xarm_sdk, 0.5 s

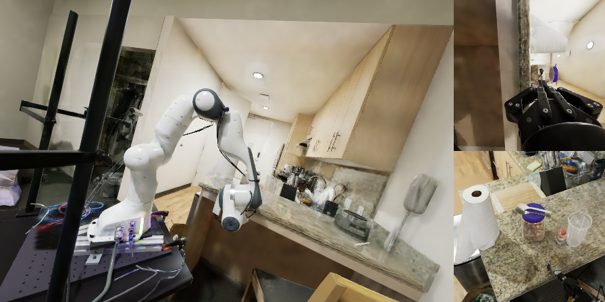R 504 -118 30, 77 64 -1, 1 0 100, 3. Camera -208 -668 344, 68 73 -8, 71 -63 30
arm.set_servo_cartesian([504.2, -118.5, 29.7, 90.3, -0.1, 129.5])
arm.set_gripper_position(30)

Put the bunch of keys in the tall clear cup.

arm.set_servo_cartesian([517.2, -123.3, 127.1, 105.5, 2.2, 124.2])
arm.set_gripper_position(1)
